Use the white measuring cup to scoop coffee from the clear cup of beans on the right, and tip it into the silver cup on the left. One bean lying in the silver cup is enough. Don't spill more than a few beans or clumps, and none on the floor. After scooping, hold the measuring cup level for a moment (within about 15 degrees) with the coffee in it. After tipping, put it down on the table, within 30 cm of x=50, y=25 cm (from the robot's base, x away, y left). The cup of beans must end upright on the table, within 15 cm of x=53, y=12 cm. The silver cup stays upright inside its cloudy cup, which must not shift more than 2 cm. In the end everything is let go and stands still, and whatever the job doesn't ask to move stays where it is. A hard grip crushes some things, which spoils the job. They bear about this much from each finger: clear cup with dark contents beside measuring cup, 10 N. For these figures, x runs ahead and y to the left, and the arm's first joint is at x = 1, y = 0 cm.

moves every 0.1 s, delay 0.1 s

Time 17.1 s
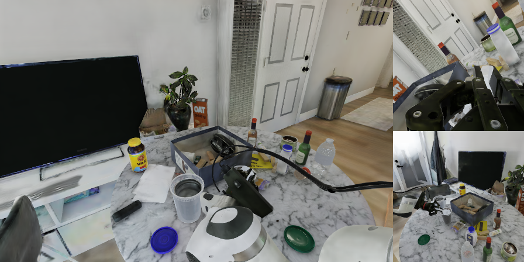C527 R545609386554503584565562456015e581534266

R530504511482502520490e509436508
R530505508486503515490
R528505508490502510490
R524506510494501507490
R518506508496500504490
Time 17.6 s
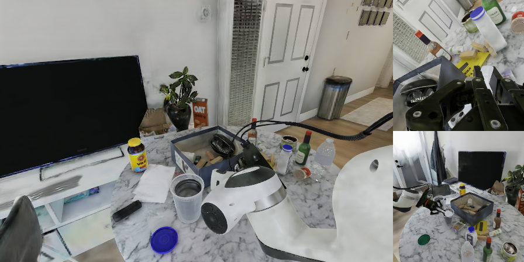C527 R553609391552528580551565443015e583516269

R514506507499499500490
R510505505501499497490
R506505504503499496490
R503504502505499494490
R503504503502499498490
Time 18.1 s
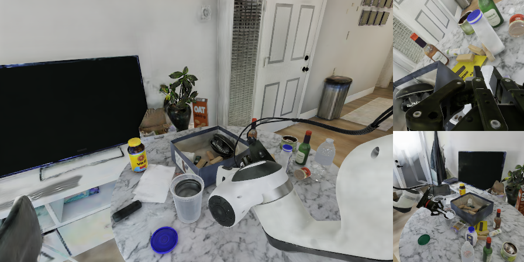C527 R557609392553529580551564443015e583513270

R504504504500499501490
R504504505496499506490
R506504507492499511490
R507504506489499515490
R509503504486500517490
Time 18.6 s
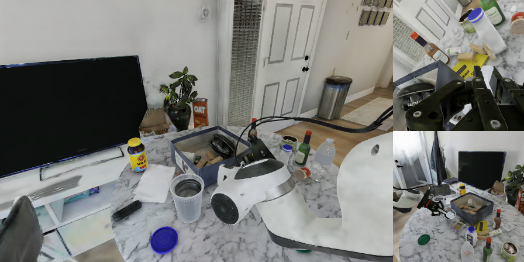C527 R557609394551532580550565442015e583512271

R510503501486501517490
R510503499486502517490
R508502499489502512490e511468515
R506501499492502508490e507478511
R504501500495501505490
